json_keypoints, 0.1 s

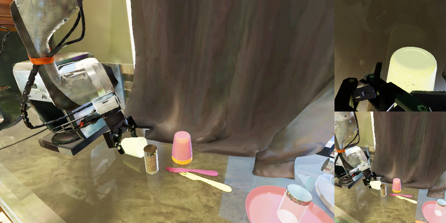R 444 85 26, 4 -37 -93, 99 13 -1, 89. Camera 84 -297 405, 79 45 -42, 48 -87 -3
{"arm": {"points": [439.4, 129.7, 137.1, 390.6, 77.7, 26.4, 498.2, 92.3, 25.3]}}

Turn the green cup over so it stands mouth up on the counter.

{"arm": {"points": [445.4, 140.9, 129.2, 398.5, 88.2, 18.2, 505.4, 104.2, 18.0]}}
